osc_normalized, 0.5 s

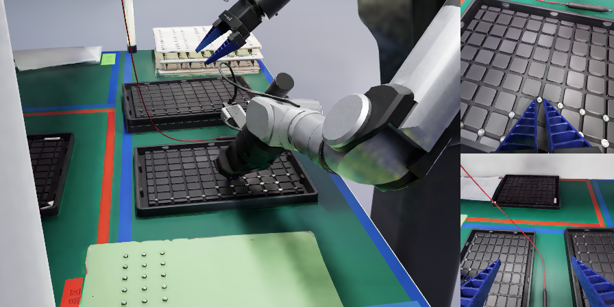R 328 -386 230, 81 11 -58, 12 -99 -2, 103. L 297 -164 25, 22 -67 -71, -95 -31 0, 12. Camera 467 914 616, -14 -89 -44, -99 15 0

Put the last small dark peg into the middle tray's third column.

[0.000, 0.000, 0.000, 0.000, 0.000, 0.000, -1.00, 0.109, 0.158, 0.104, 0.004, 0.001, 0.054, 0.60]
